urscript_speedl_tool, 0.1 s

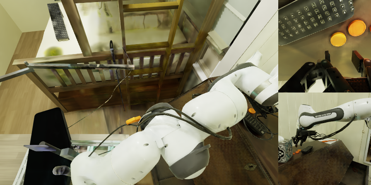R 616 642 341, 33 94 5, -15 0 99, 44. Camera 950, 0 83 56, 100 0 0

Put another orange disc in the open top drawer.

speedl(in_tool([0.020, 0.001, 0.048, 0.00, 0.00, 0.00]), a=5)
rq_move(127)
